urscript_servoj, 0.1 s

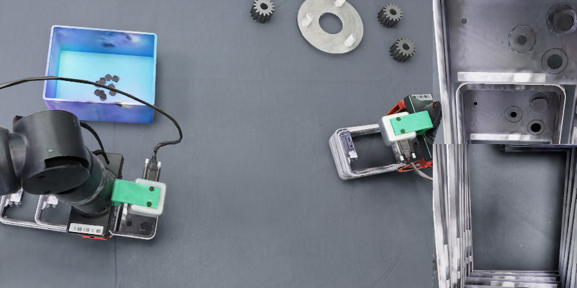R joints 20 128 -62 -16 -72 -29, 368 -248 56, -2 19 -98, 99 10 0, 80. L joints -15 125 -48 24 74 24, 293 235 54, -4 -18 -98, -98 21 0, 80. Camera 163 197 696, 31 -19 -93, -9 -98 17
servoj([0.3426, 2.2390, -1.0867, -0.2841, -1.2504, -0.5057]) # right
rq_move(38) # right
servoj([-0.2562, 2.1757, -0.8394, 0.4154, 1.2947, 0.4223]) # left
rq_move(37) # left

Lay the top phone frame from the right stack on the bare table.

servoj([0.3727, 2.2366, -1.0564, -0.2626, -1.2673, -0.4818]) # right
rq_move(72) # right
servoj([-0.2567, 2.1494, -0.8532, 0.4041, 1.2804, 0.4568]) # left
rq_move(72) # left
